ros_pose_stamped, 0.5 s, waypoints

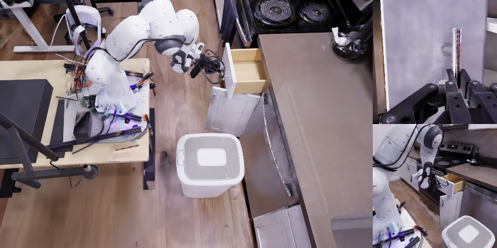R 569 155 -122, 87 -21 -44, -45 0 -89, 12. Camera 279 -743 989, 5 45 -89, 100 -7 2
pose: {position: {x: 0.5686, y: 0.1550, z: -0.1220}, orientation: {x: -0.562, y: 0.635, z: -0.432, w: 0.306}}
gripper: {position: 0.0120}

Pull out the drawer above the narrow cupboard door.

pose: {position: {x: 0.5699, y: 0.1541, z: -0.1192}, orientation: {x: -0.560, y: 0.638, z: -0.431, w: 0.307}}
gripper: {position: 0.0512}
